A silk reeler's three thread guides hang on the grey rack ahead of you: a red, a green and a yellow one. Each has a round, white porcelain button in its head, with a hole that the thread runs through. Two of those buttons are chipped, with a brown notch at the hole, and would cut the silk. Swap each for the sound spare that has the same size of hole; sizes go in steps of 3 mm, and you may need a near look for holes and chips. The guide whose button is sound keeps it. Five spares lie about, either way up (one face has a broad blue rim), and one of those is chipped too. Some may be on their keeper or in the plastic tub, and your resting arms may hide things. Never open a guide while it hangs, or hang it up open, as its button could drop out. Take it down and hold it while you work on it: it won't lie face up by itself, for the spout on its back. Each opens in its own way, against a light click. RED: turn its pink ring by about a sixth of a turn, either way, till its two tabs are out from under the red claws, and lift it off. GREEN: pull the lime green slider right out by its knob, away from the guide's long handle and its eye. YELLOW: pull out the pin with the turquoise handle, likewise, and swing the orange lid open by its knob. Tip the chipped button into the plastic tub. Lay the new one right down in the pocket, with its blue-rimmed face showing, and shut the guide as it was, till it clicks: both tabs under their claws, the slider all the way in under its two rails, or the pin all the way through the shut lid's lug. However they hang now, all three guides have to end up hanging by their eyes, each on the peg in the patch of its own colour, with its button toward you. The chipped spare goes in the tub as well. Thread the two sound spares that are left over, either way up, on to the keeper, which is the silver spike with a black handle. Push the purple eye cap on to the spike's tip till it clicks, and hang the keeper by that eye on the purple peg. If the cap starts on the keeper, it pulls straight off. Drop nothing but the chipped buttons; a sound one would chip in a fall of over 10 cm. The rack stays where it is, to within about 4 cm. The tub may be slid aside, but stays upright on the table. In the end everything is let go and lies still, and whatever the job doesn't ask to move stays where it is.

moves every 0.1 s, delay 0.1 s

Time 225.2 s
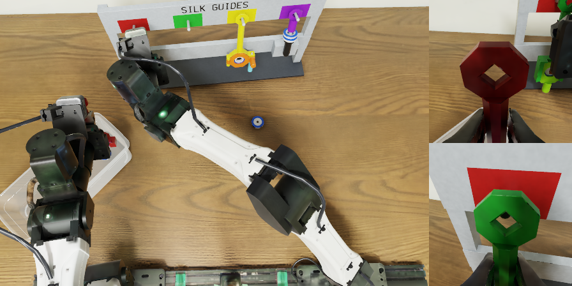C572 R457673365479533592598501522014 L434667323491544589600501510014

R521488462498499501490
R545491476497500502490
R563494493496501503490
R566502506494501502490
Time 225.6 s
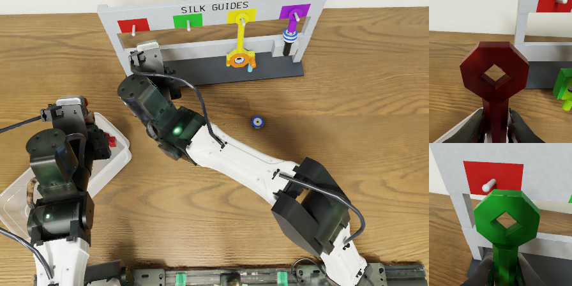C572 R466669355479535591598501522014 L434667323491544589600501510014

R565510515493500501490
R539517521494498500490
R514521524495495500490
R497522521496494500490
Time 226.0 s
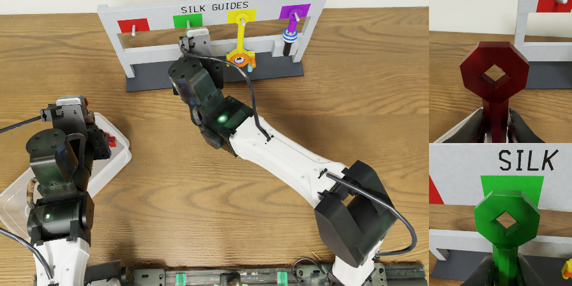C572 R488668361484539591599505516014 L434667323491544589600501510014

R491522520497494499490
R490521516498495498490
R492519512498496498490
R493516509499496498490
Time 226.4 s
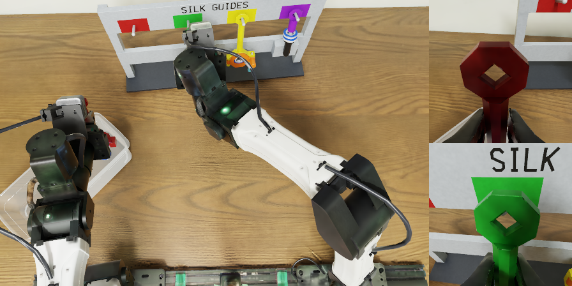C572 R487670364482540590598505518014 L434667323491544589600501510014

R493514509499496499490
R494515509499497499490
R494515509499497498490
R496515507498498498490
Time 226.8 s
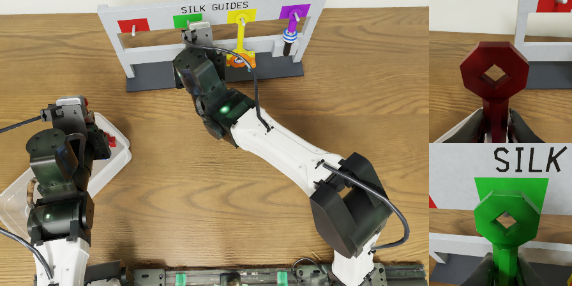C572 R487670365480540590598506519014 L434667323491544589600501510014

R497509504
R498502502
R499498501
hold
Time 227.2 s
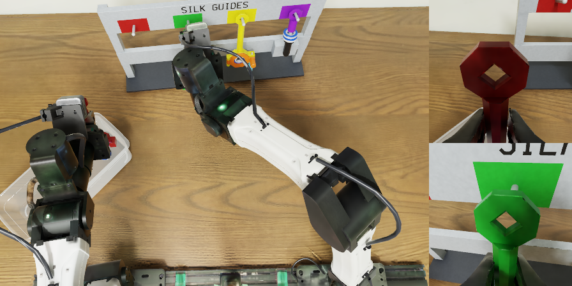C572 R486673366479542589598504521014 L434667323491544589600501510014

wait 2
R501502503
R501504506
R500505508
R500507508
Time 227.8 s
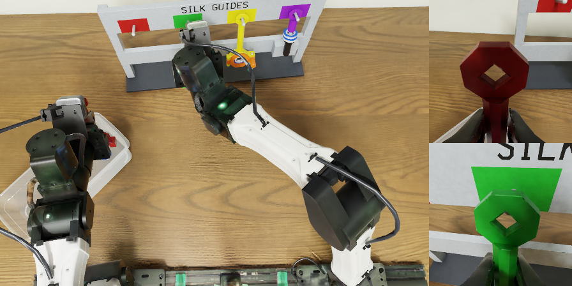C572 R486673367480541589598505520014 L434667323491544589600501510014

R499505505
R499503502
hold
hold
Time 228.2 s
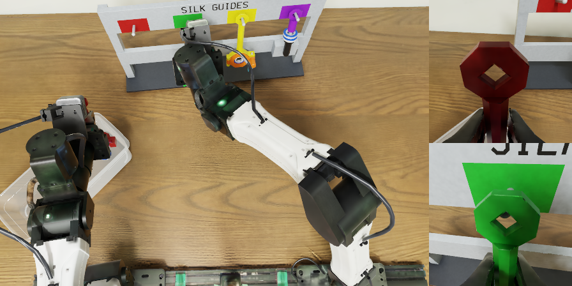C572 R486675369480542589598504520014 L434667323491544589600501510014

R499500503
R499501505
R499502504
R500503502
R500502501
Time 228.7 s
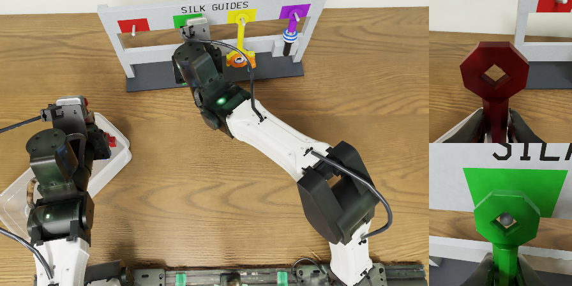C572 R486675370480542589598505520014 L434667323491544589600501510014

hold
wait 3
R500501503
R500502506502500499490
R500502508503501499490
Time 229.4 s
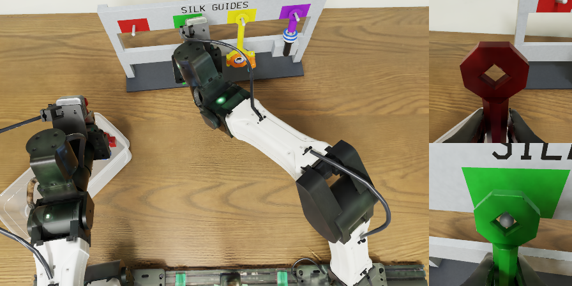C572 R485675371479541589598505520014 L434667323491544589600501510014

R500503509503501499490
R500503510503501499490
R502503511504501499490
R502503510504501499490
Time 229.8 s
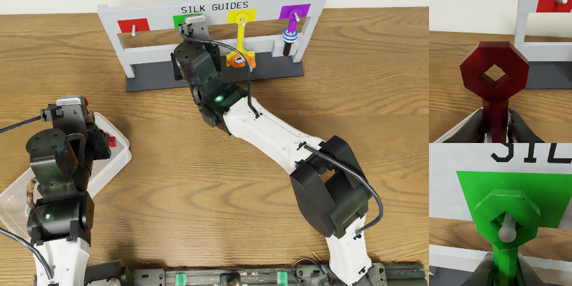C572 R485676374479537590598504521014 L434667323491544589600501510014

R502503509504501499490
R501502505
R501501502
hold
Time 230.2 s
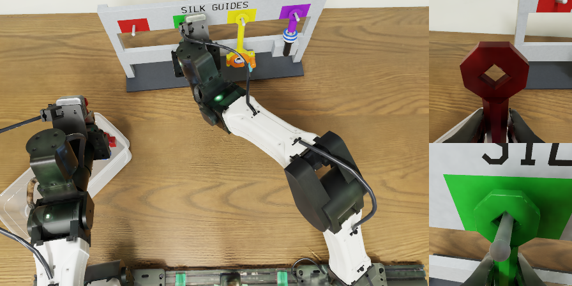C572 R485677377480535592598503521014 L434667323491544589600501510014

hold
hold
hold
hold
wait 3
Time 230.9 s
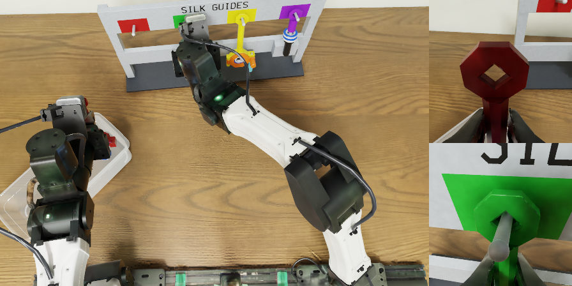C572 R485677377480534592598503520014 L434667323491544589600501510014

hold
hold
hold
R500500500500500500526 L507501507
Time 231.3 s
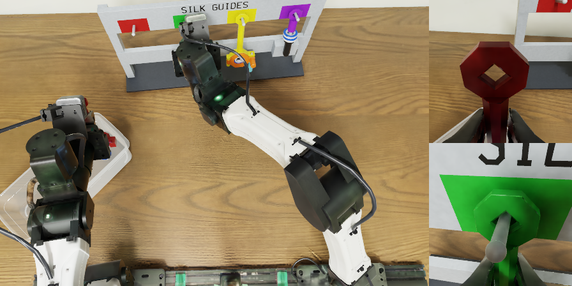C572 R485677377481534592598502520014 L434667323491544589600501510014

R499500499500500500526 L513502515
R499498490500499500519 L526504531500501499490
R500498480 L534505544
R507494459498498499500 L539502554
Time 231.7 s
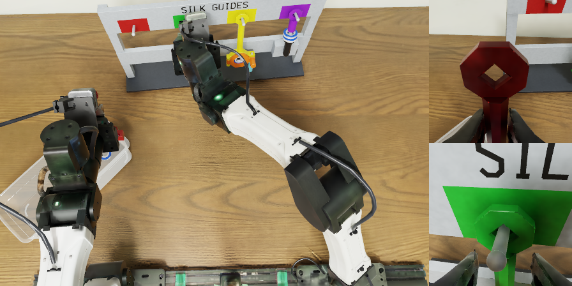C572 R486676377481533592598503519039 L442670332495546589600501505014

R513486439497498498500 L540500557502496498490
R522484429495494498500 L534496555503495498490
R531491428493490497500 L528497551503494498490
R541510430488487495500 L513498544503494499490
